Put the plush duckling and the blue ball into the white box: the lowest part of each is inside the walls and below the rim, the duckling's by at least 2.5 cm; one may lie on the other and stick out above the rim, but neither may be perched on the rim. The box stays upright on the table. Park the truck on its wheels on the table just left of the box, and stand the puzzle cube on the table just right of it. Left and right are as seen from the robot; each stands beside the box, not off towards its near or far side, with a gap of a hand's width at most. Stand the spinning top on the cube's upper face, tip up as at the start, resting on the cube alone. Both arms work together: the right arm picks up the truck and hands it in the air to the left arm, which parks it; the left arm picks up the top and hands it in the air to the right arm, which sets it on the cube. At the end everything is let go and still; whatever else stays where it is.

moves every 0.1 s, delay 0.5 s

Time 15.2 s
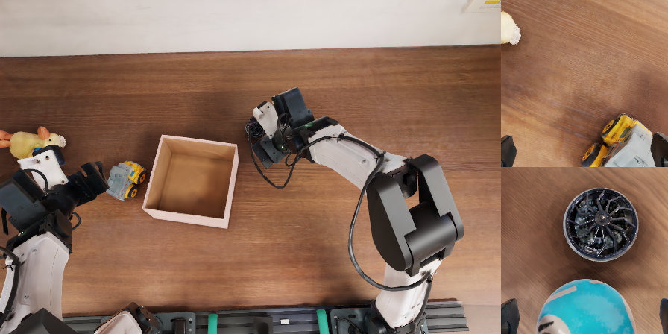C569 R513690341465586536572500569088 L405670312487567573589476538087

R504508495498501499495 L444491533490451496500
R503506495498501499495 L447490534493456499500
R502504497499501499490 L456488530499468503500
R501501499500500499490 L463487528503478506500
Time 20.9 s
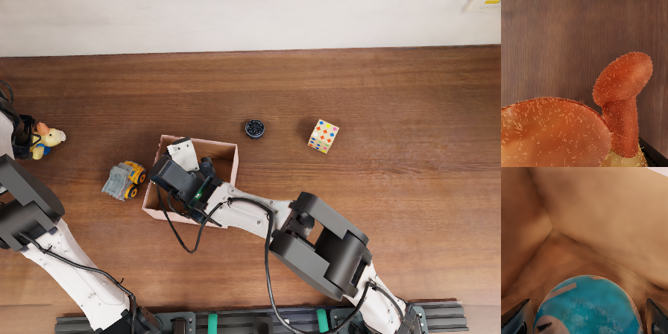C569 R463691324474572565592499539070 L354690337458590511494485599056

R505415505503516507500 L533437505508527507500
R521420508503519507500 L556452496505532504500
R535431513503521506500 L571469491501535502500
R555448514502522504506 L582480489499537501500
R567458517502522504506 L583480488500537501500
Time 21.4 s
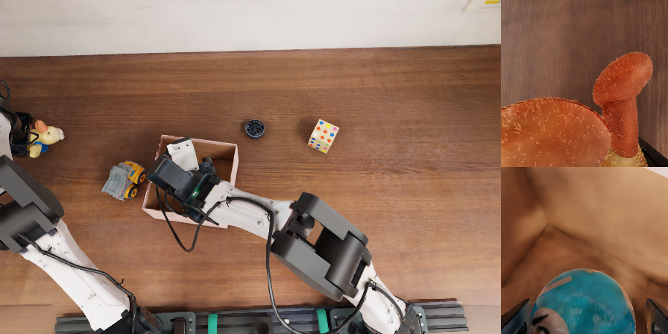C569 R465688323479575563593496536070 L354685339457589516500482598056

R577458520502522504507 L581475487502536502500
R581460519502522504500 L579470488503536502500
R578467518502521504500 L579470490504536503500
R577475517502520504500 L580473490504536503500
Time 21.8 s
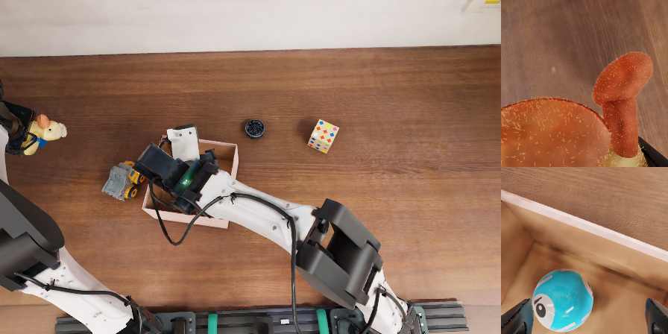C569 R471673322491576564598494521071 L369668336459584535529476593056

R578489516502520503500 L582482488504535503500
R578500515502520503500 L582489488504535503500
R578508514501520502500 L584497487503534502500
R579513512500519501500 L584502488504534503500
